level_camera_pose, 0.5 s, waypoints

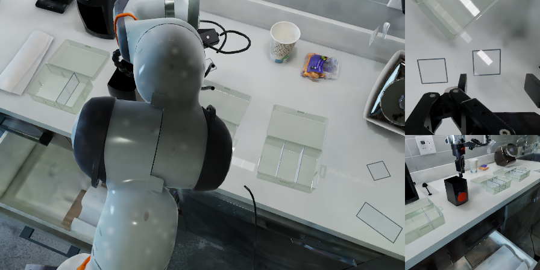R -67 866 674, 1 100 -1, -91 0 -42, 69. Camera 962, 0 89 45, 100 0 0
R483717419501600499409500458069

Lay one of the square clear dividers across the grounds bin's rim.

R483739420500600500412500453068
